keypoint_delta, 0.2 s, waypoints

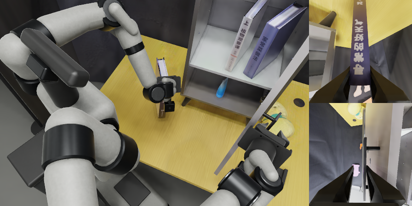R 307 541 280, 60 35 72, -77 0 64, 32. L 48 797 645, -12 69 72, -99 -4 -13, 35. Camera 1064, 0 83 56, 100 -1 0

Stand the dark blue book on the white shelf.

R500500500496500503503500497 L493490504540501508471497499
